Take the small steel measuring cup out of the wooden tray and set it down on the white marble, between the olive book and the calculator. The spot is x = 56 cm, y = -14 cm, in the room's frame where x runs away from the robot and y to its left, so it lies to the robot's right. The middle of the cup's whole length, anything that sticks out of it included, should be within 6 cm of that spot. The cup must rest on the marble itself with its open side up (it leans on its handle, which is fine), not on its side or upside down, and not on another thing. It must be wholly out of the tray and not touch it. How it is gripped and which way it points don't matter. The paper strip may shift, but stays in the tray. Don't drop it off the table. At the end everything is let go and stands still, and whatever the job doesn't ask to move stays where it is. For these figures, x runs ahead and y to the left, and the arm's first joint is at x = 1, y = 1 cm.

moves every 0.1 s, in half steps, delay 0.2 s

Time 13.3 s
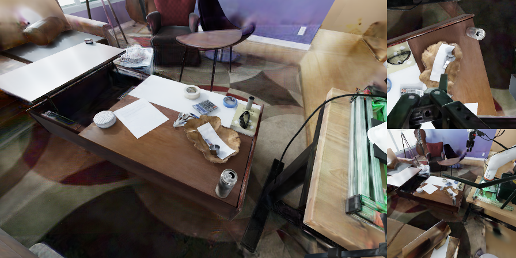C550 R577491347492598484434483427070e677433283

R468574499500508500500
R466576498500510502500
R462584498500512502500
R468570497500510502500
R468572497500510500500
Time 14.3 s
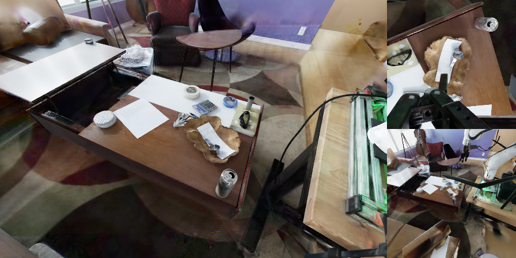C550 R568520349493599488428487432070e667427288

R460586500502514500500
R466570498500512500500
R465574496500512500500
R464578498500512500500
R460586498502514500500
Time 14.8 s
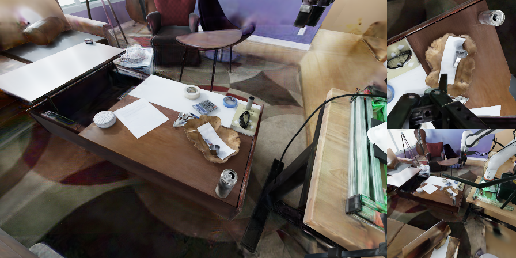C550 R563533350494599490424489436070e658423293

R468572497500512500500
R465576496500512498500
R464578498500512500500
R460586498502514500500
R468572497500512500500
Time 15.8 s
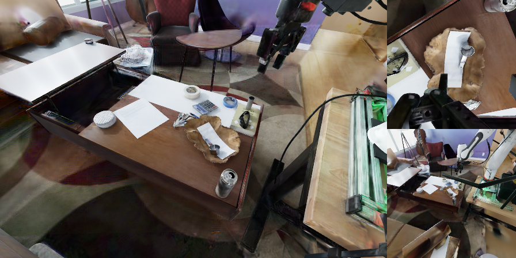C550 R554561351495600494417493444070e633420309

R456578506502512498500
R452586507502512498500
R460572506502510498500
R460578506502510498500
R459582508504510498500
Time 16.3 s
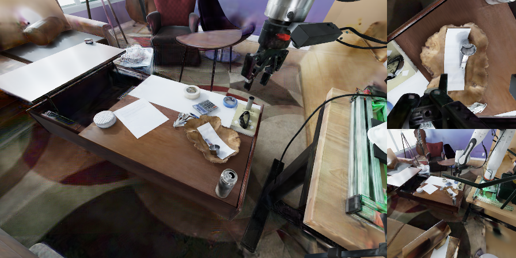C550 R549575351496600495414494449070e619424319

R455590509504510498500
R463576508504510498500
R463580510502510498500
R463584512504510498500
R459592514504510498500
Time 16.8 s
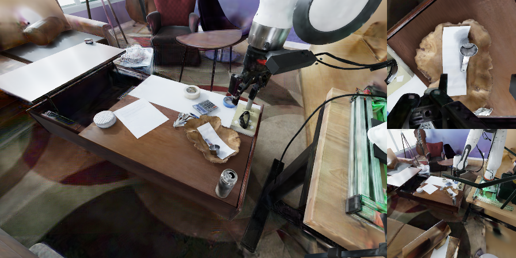C550 R544589351497600496412496453070e604431327

R465576514504508498500
R465582512504508498500
R465586514504508498500
R463594514504508500500
R469578513504506500500
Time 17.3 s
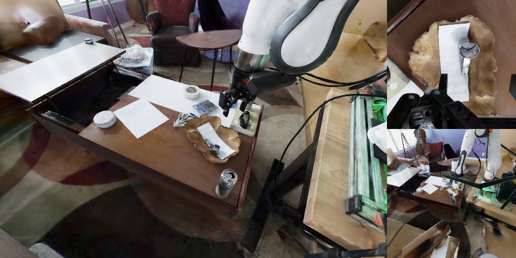C550 R539603352499600497410498458070e591441332

R469582513504506500500
R469586513504508500500
R467594513506508499500
R471578511504506500500
R473584511504506500500
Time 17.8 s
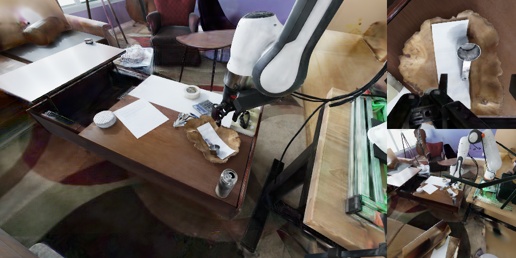C550 R535618352500600498408499460070e581453335

R475584511504506500500
R475584513504504500500
R477580512
R479570512
R483558512
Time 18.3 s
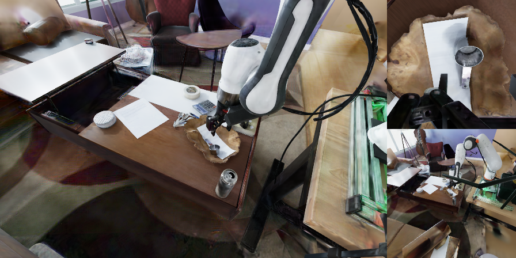C550 R533632353501600499408500461070e573465337

R485546512
R487538509
R487530509
R489526509
R491522509
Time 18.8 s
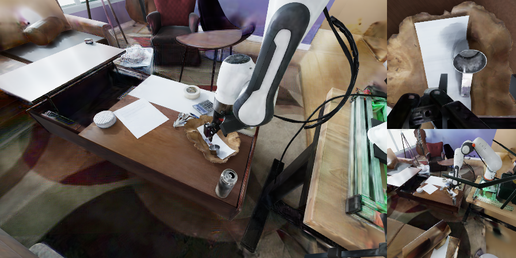C550 R532641353501600499408500461070e570474338

R491522507
R491520507
R493516507
R493510507
R493506507
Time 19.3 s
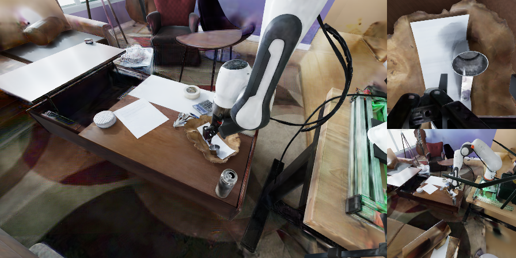C550 R531644353501600499408500461070e568477338

R493502507
R495500507
R496500504
hold
hold
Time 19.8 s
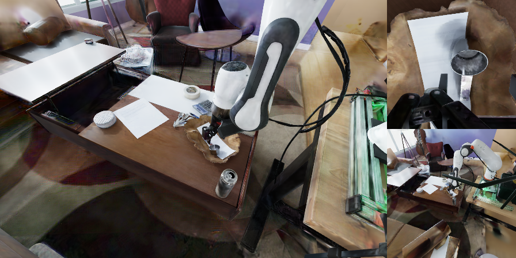C550 R530645354500600500408500462070e568478338

hold
hold
hold
hold
hold
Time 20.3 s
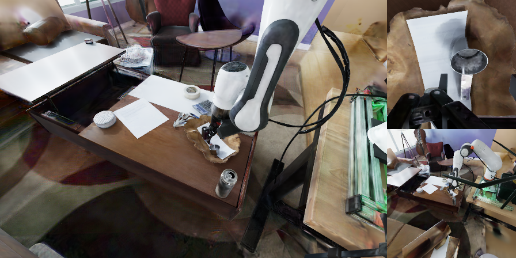C550 R530645354500600500407500463070e567480337

hold
R502522502
R504544502
R504544502
R502552502500498500500
R500550502
R496548504
R496542504500496502500
R496534504
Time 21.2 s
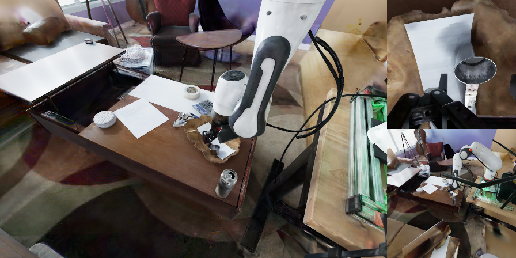C550 R531653354501600500407501463070e566486338

R496528502
R496524502
R496522502
R496522502
R498522502
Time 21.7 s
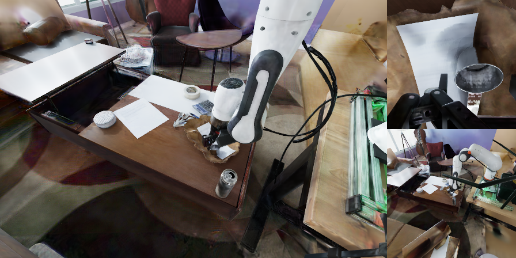C550 R531658354500600500407501463070e565491338

R498516502
R498510502
R498506502498496500460
R498502500498496500460
R500502500498496500460
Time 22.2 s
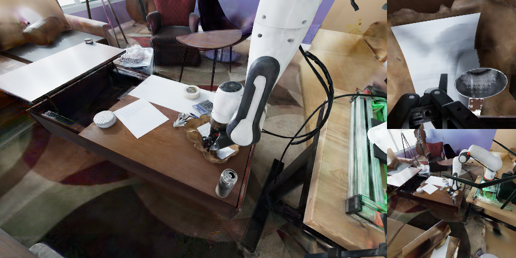C550 R531661354500600501407500463067e565494339

R500500500498496500460
R502500500498498500460
R502500500498498500460
R500500498498500500460
R500474498
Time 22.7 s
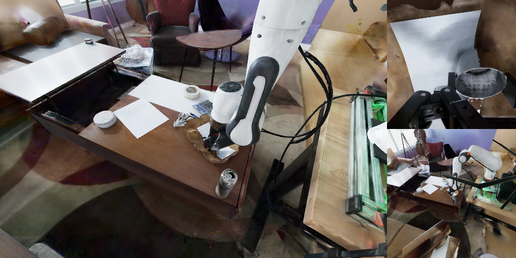C550 R531661355500600501408500461054e565494339

R500448498
R506408516500508500490
R513372531500514498490
R526378554498524498490
R539398570498532496490
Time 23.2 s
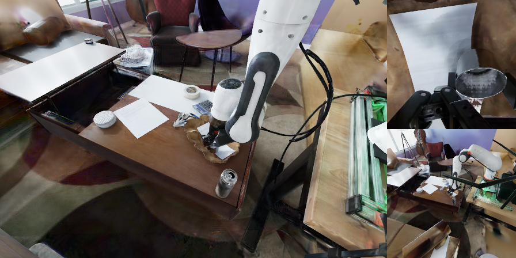C550 R529656357498600501407499462054e567490341

R548424577497536494490
R550452577495540494490
R546470576495542494490
R539478566498540496490
R531482567498542496490
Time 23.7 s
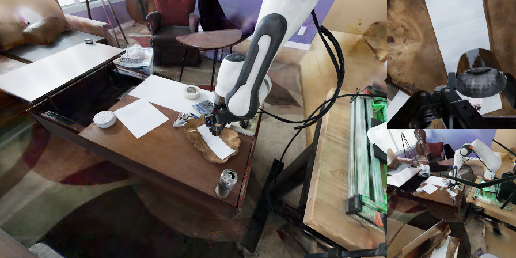C550 R534645374498600501402499480054e573480348

R523482572498544496490
R517484565498540496490
R517484571498540496490
R518488575498542498490
R517490569498540498490
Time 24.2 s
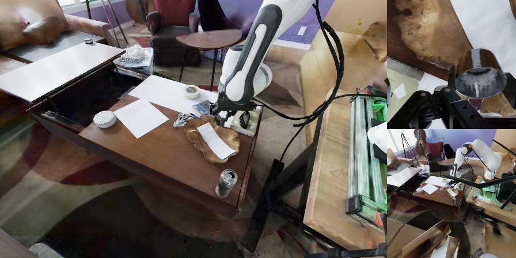C550 R540644388499600501400499502054e577480355

R518494575498540498490
R518498579498540498490
R519502583498540498490
R516520581498538498490
R514536579498536498490
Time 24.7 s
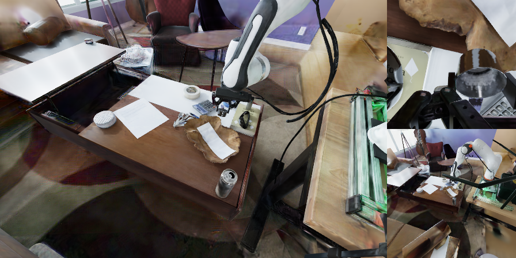C550 R544642404499600501403499523054e581481360

R512550575498534498490
R505544552498526498490
R499554532500518498490
R491558515500512498490
R489558507500510498490
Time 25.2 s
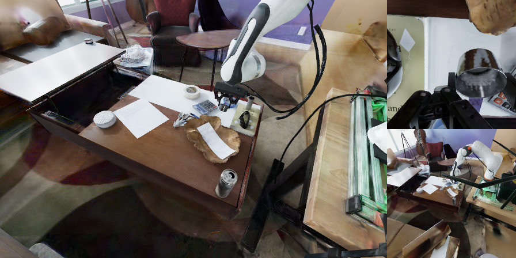C550 R549649417499600500407499537054e583489365

R490554505500508498490
R490542505500508498490
R490534505500508498490
R490526505500508500490
R492522505500508498490
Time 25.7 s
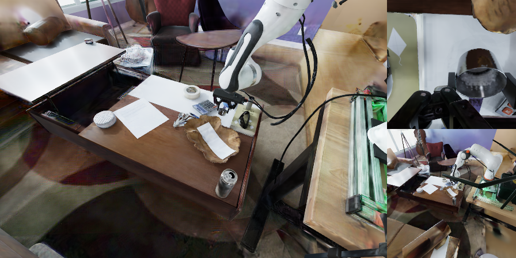C550 R548658417500600500408500538054e583498366

R492520503500508498490
R494518503498508498490
R494518501498506498490
R494514501498506498490
R494510501500506498490
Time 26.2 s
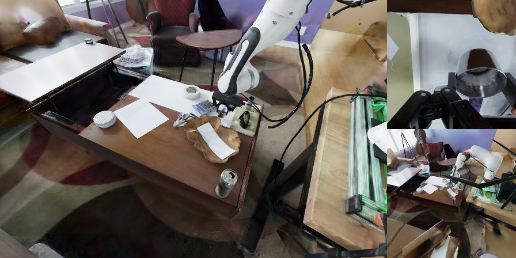C550 R548662418500600500408499538054e583502366

R494504499500506498490
R494500499500506498490
R496498498500506498490
R496498498500506498490
R496498498498506498490
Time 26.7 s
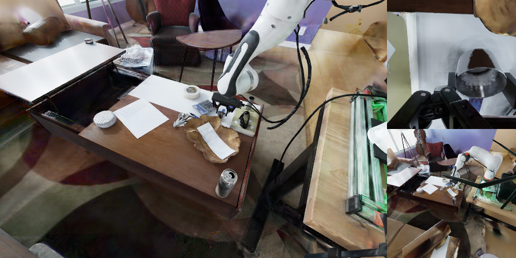C550 R548664418499600500408499539054e583504366

R498498498
hold
hold
hold
hold
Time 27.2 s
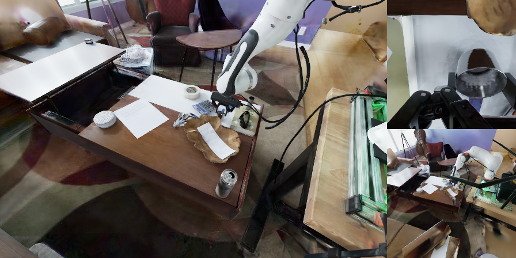C550 R547663418500600499409500541054e583504366

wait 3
R500506498
R500512498
R500518498
R498522500
R498524500
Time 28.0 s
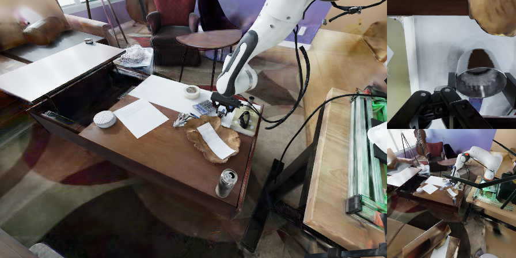C550 R548664418500600499409501541054e582504366

R498528500
R500500500
hold
hold
hold
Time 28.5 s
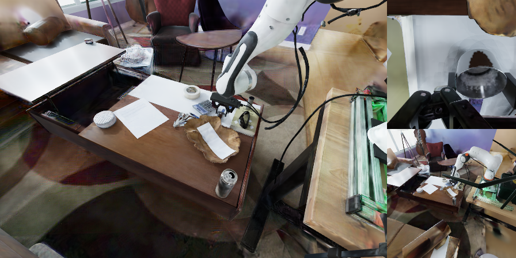C550 R547664418500600499409501541054e582505366

R500500500500500500516
R500500500500500500516
R500500500500500500516
R500500500500500500510
hold
hold
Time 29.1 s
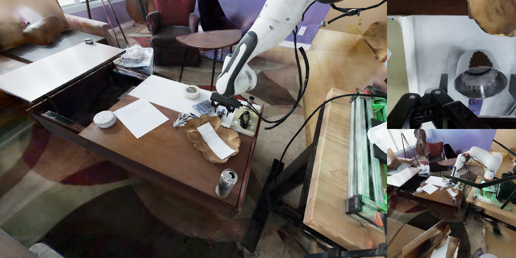C550 R547664418500600499409501541070e582505366

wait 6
R500476500
R500452500
R500404500
R504360496
R507338491
R510332483
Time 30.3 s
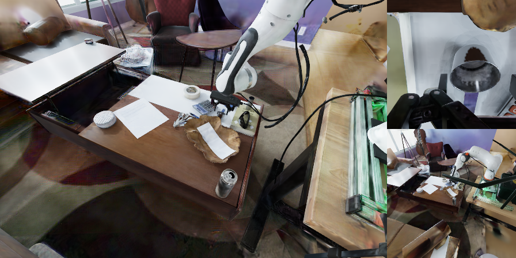C550 R546658420500600500409499542070e583499365

R515374474
R521420470496498496500
R523458471496498496500
R522482476
R516490482
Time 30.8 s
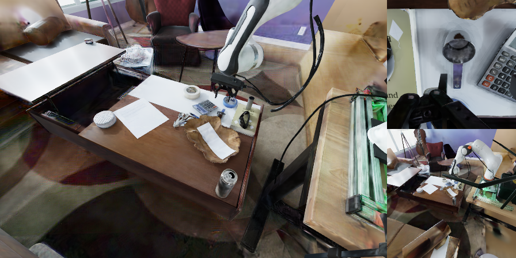C550 R545639420499600500409499542070e583483363

R511488487
R505484491
R502484496
R500488498
R500494500
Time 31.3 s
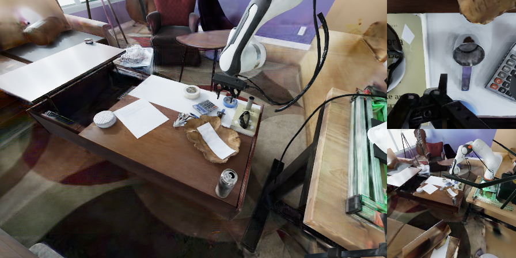C550 R547638418501600499409501542070e583481362

hold
hold
R500506500
R498504502
R498504502
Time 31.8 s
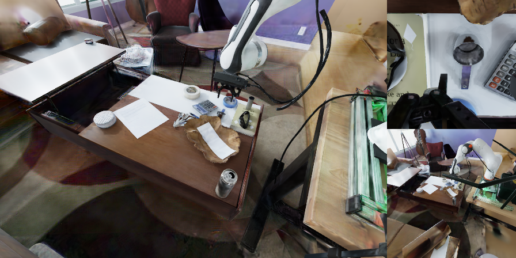C550 R548637418501600499409501541070e583479362

R498504502
R498504502
R498504502
R498504502
R498504502
R498504502
R498504502
R498504502
R498504502
R498504502
R498504502
R496502504
R496502504
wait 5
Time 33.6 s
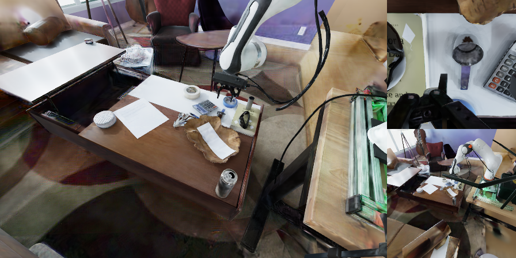C550 R547637418501600499409501541070e583480362

hold
hold
hold
hold
hold
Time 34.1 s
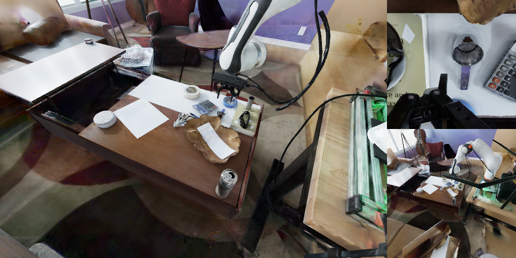C550 R547637418501600499409501541070e583480362

done
